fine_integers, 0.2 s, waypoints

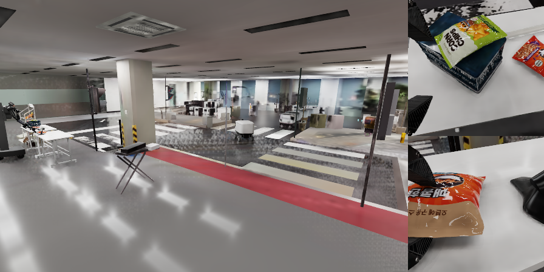R 404 -708 -5, 72 -34 -60, -54 27 -80, 62. L 314 398 355, 48 -12 -87, -84 21 -50, 79. Camera -1186 -7449 1100, 77 60 -22, 62 -79 0
40422,-70804,-461,-13015,20770,-10242,6235,31395,39814,35477,-17044,21793,-5846,7913

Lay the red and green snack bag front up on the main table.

36127,-71978,-720,-12961,20974,-10299,5948,31433,39789,35453,-17036,21788,-5853,7996
